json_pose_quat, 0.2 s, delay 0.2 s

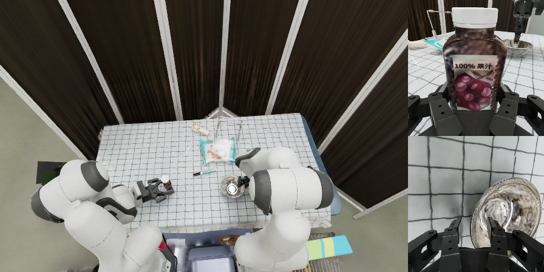R 371 -233 43, -2 37 -93, -6 93 37, 35. L 374 188 65, 45 -85 -26, -88 -47 1, 61. Camera -112 -28 1234, 57 0 -82, -2 -100 -2
{"right": {"position": [0.371, -0.233, 0.043], "rotation": [0.006, 0.031, -0.982, -0.188], "gripper": 0.035}, "left": {"position": [0.374, 0.188, 0.065], "rotation": [0.316, 0.680, -0.407, 0.521], "gripper": 0.061}}

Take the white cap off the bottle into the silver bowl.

{"right": {"position": [0.371, -0.184, 0.118], "rotation": [0.011, 0.111, -0.983, -0.149], "gripper": 0.065}, "left": {"position": [0.373, 0.188, 0.065], "rotation": [0.317, 0.680, -0.407, 0.521], "gripper": 0.021}}
